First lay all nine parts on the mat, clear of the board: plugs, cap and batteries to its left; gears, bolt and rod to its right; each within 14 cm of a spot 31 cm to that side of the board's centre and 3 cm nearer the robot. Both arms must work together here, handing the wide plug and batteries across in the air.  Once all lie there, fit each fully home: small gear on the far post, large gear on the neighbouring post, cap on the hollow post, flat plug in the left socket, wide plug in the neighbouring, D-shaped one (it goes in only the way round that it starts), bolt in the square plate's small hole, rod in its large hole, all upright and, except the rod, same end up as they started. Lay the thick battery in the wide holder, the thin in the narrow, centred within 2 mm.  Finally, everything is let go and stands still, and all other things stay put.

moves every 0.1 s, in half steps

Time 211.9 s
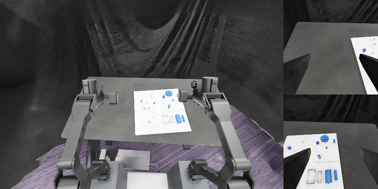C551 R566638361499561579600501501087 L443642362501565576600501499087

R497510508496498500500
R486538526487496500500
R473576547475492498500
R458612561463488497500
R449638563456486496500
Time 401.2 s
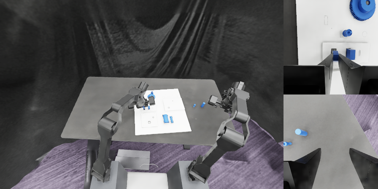C551 R626682359519594528584499445050 L499699378518595525598480508007

hold
hold
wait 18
L501504497
L499510498
L499514498
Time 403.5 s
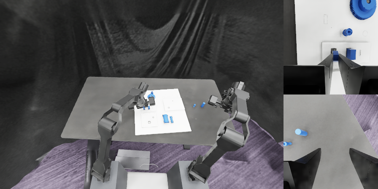C551 R626682359519594528584499445050 L499700378518595526598480507007

L500512500
L500510500
L500508500
hold
L498504501
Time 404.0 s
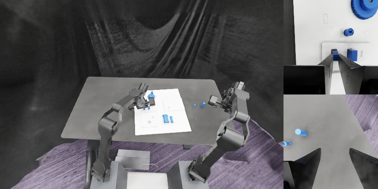C551 R626682359519594528584499445050 L499701378518595526598480507007

L495504502
L493502503
L493502503501500502500
L492502502502500505500
L496502500506500513500
L500504500509500520500
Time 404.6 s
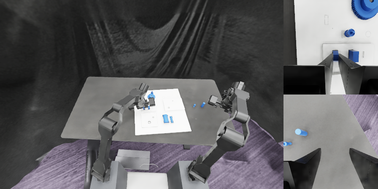C551 R626682359519594528584499445050 L499702379514595528599484506006

L501504497508498523500
L501504497508498523500
L502504499506498519500
L502506499507500515500
L502508499503498507500
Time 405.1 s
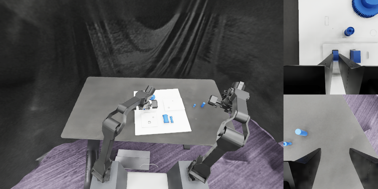C551 R626682359519594528584499445050 L500703378499594534600499505006

L502508499
L502508499
L502504499
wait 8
L499500498
L497498499
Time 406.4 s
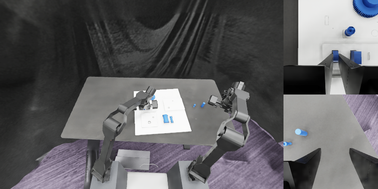C551 R626682359519594528584499445050 L500704379498594535600500506006

L500496500500502500521
L500496500500502500521
L499476498500500500537
L500456500500500500519
L500464500500500500512
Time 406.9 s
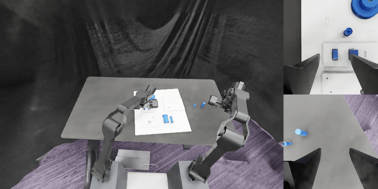C551 R626682359519594528584499445050 L500700378498594534600500506051

L501484502
hold
hold
hold
hold
L482494504
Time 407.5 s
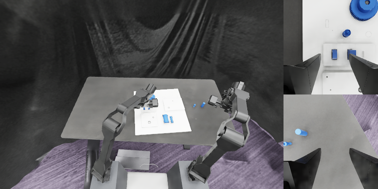C551 R626682359519594528584499445050 L500698378498594534600500506049

L433480508500498500500
L370466509
L320456501498496501500
L295452479498494501500
L293456456
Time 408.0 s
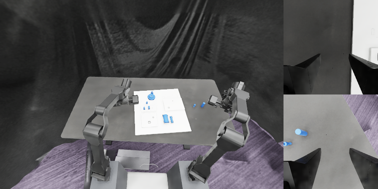C551 R626682359519594528584499445050 L461688377497594533600500510049

L310464435501496502500
L343474426
L387482431501498502500
L435490455
L476496480
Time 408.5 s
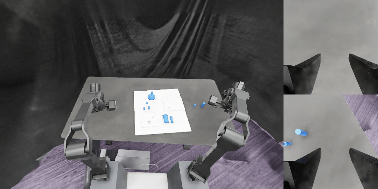C551 R626682359519594528584499445050 L431682363496594533599501512049

L496500495
hold
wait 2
R486508517500494500500
R449532556500480500500
R398560595500466500500
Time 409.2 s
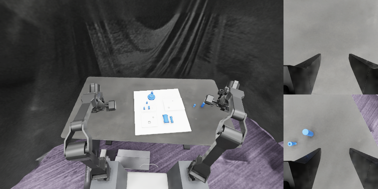C551 R622684364518594529586499449050 L431683363496594533599500512049

R363576609500458500500
R362574592500460500500
R400550556500472500500
R458522524500488500500
R495504504
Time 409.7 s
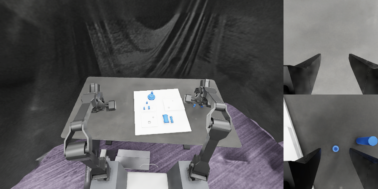C551 R596698382509594533597499475050 L431683363496594533599500512049

hold
hold
hold
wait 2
R498510501500500500479
R495518504500500500479
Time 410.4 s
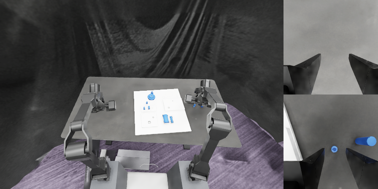C551 R596699382509594533597499475029 L431683363496594533599500512049

R497522503500500500492
R500520504500500500509
R501516502
R501514502
R501506502500500500478
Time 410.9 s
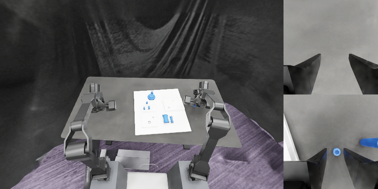C551 R596703382509594533597499475029 L431683363496594533599500512049

R500502500500500500477
R500500500500500500490
hold
hold
hold
R495476498500496500500
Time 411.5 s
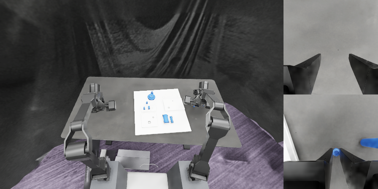C551 R596703382509594533597499475010 L431683363496594533599500512049

R489452496499492498500
R471418489498480492500
R454400486499470487500
R456408485497470488500
R464424488498476490500
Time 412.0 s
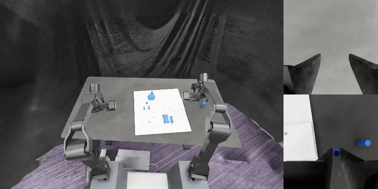C551 R588683381509594534600493494010 L431683363496594533599500512049

R481462493498488495500
R494488496
hold
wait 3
R490504502500498500500
R460512503499492498500
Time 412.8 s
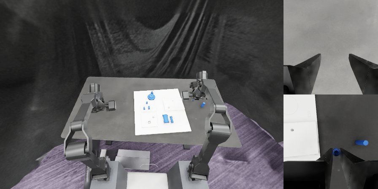C551 R586680380509594533600491499010 L431683363496594533599500512049

R418522502497484497500
R379528500495478494500
R353534490494472492500
R336538478493468490500
R329542462495466489500
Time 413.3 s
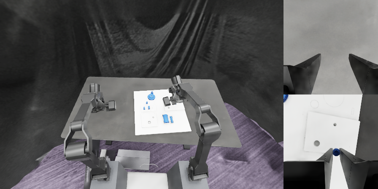C551 R556687378508595531597485520010 L431683363496594533599500512049

R334542448497466488500
R346540436499466487500
R365534432501468488500
R391528435502474490500
R420520446501480493500
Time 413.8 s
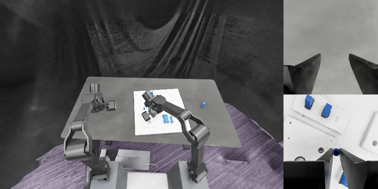C551 R520696363509594533585476546010 L431683363496594533599500512049

R454512466500488496500
R483506486
hold
hold
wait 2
R500506500
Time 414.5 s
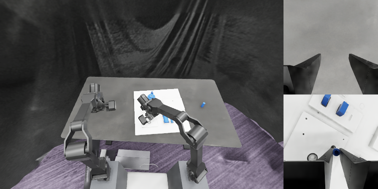C551 R515697358509594534582474550010 L431683363496594533599500512049

R500510500
R502512499
R500510500
R500508500
R500506500
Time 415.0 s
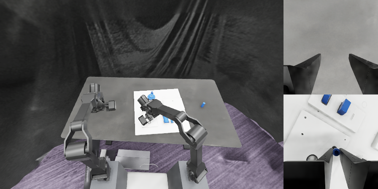C551 R515699358509594534582474550009 L431683363496594533599500512049

R500504500
R497502499
R497500497
R495502498
R495502498501500502500
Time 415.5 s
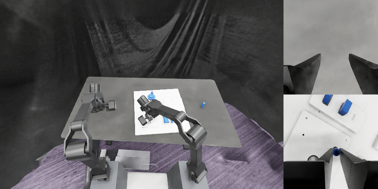C551 R514700358509594534582474550009 L431683363496594533599500512049

R497502497501500506500
R501502497499500516500
R503502501496500524500
R504502500495500527500
R504504500496498526500
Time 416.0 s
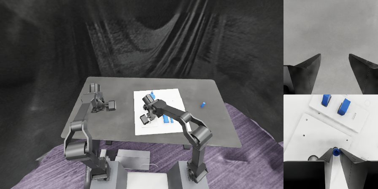C551 R515700359497595532586486549009 L431683363496594533599500512049

R502502499499498518500
R504502500498498514500
R504502500497498512500
R504506500498500510500
R502508499
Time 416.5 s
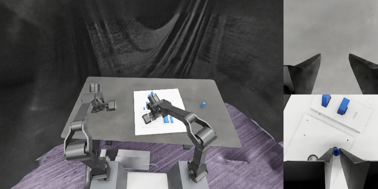C551 R516701359483594530587500550009 L431683363496594533599500512049

R501510502
R501506502
R502504499
hold
R501504497
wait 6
R502500499
R502496499
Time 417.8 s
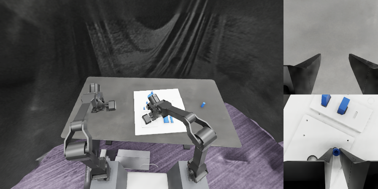C551 R516702359483594531587500550009 L431683363496594533599500512049

R500494500500500500521
R500496500500500500521
R500482500499498498513
R500466500
R512448503
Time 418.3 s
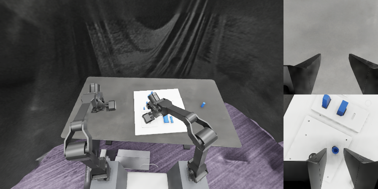C551 R516698359484594529586499550029 L431683363496594533599500512049

R522438505
R525442506
R521452503
R512472503
R505488502
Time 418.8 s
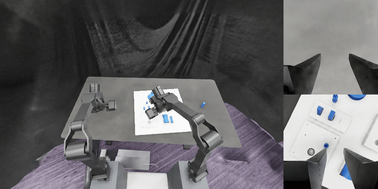C551 R521687360484594530587499550029 L431683363496594533599500512049

hold
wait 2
R509498509503504501500
R535500528500514500500
R575502554500528500500
R614502576500538500500
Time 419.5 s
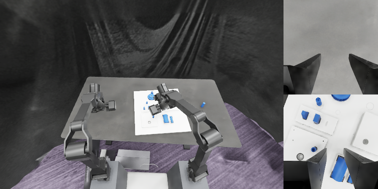C551 R531687367487594532592499539029 L431683363496594533599500512049

R651504585501548502500
R681506582501554502500
R704510567500558500500
R716512549500558500500
R717510526500556500500
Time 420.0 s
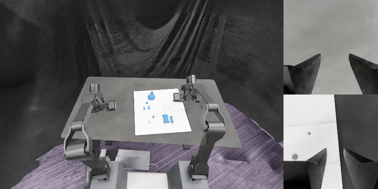C551 R572690383501594534600500497029 L431683363496594533599500512049

R703510506502552499500
R674512491502544499500
R631510484500534500500
R580506488500520500500
R532500494500508500500
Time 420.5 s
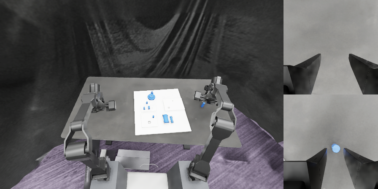C551 R611693382514594532593499463029 L431683363496594533599500512049

R506500499
hold
hold
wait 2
R501512502
R503524501
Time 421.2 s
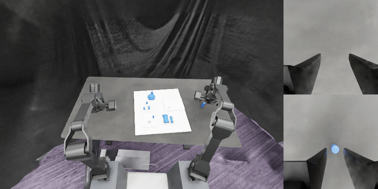C551 R611694382514594532593499463029 L431683363496594533599500512049

R500522500
R501520502
R502522504
R502524505
R502520504
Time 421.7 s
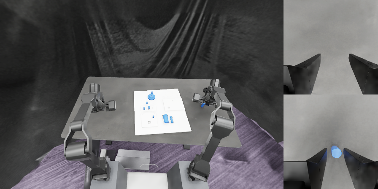C551 R612700383513594532593499463029 L431683363496594533599500512049

R501508502501500502479
R502504499501500502479
R502500499500500500492
hold
hold
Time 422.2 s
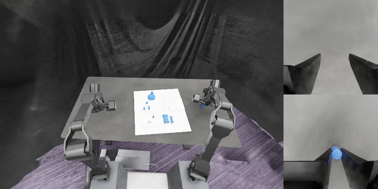C551 R612701383513594532593500463013 L431683363496594533599500512049

hold
R496480500500500500505
R492462497
R481434493
R468420488
R466428487
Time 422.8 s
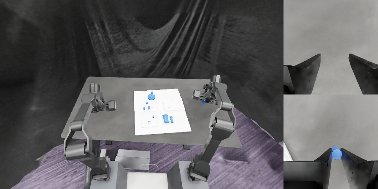C551 R607688381513594532593500464013 L431683363496594533599500512050

R471440489
R486468493
R497488497
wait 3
R492500502500498500500
R462502508499490498500
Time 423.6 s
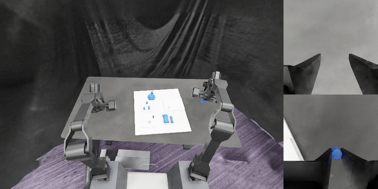C551 R603682381513594532593499465013 L431683363496594533599500512050

R420504512498480496500
R378506512496470495500
R347508506496462495500
R324508495495456494500
R311510476496450491500
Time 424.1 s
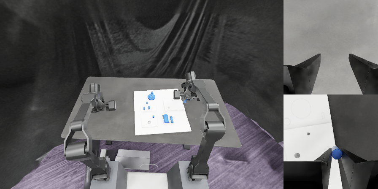C551 R573683382508595532599495490013 L431683363496594533599500512050

R305508459498448490500
R310510440498446490500
R320510424498446490500
R337512414498450492500
R359510408500454491500
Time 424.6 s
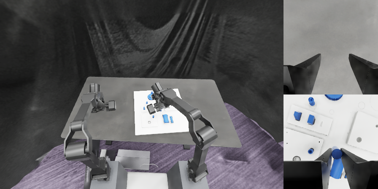C551 R527686366501595532592487536013 L431683363496594533599500512050

R385508412500458491500
R411506420501464493500
R439504438500474496500
R467504462501486497500
R487500486
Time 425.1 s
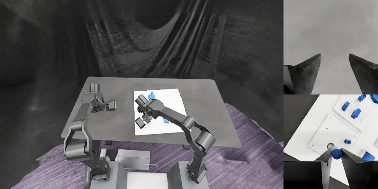C551 R507687349497595532578482560013 L431683363496594533599500512050

hold
hold
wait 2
R500506500
R502514499
R502518499
